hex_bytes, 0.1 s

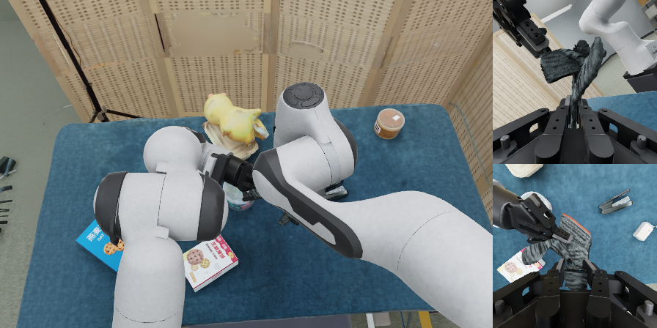R 88 873 441, 1 100 0, 100 -1 -6, 26. L 62 974 468, 87 -5 -50, -35 66 -67, 7. Camera 1181, -1 87 49, 100 2 0

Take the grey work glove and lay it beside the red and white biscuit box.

800800800800800800FF47FF7FD7FD80580C7FDFEB
